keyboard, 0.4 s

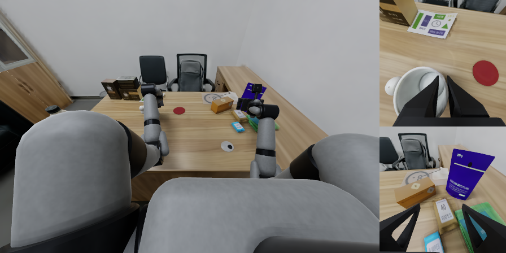R 351 367 558, 12 42 90, 99 0 -13, 89. L -220 422 605, -15 76 63, 98 1 22, 18. Base. Camera 510, 1 72 69, 100 -1 0

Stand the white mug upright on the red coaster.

L> r6 w2 i1 x18
